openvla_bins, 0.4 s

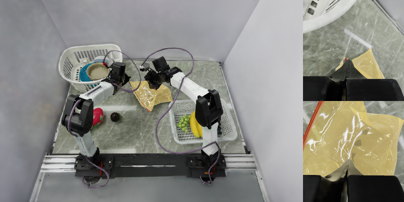R -7 -88 1000, -57 9 81, 51 -74 44, 0. L -158 -149 1033, -3 -42 91, 76 -60 -26, 0. Camera 962, 1 -51 -86

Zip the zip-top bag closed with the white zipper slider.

128 128 128 128 128 128 0 129 127 129 129 129 128 0
